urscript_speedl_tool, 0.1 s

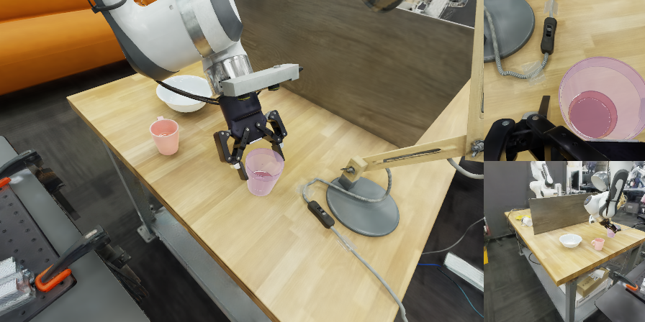R 72 367 315, 41 70 -58, -83 1 -56, 87. Camera 421, 5 74 68, 100 -7 0

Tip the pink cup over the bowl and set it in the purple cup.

speedl(in_tool([-0.025, 0.028, -0.238, 0.00, 0.00, 0.00]), a=5)
rq_move(0)
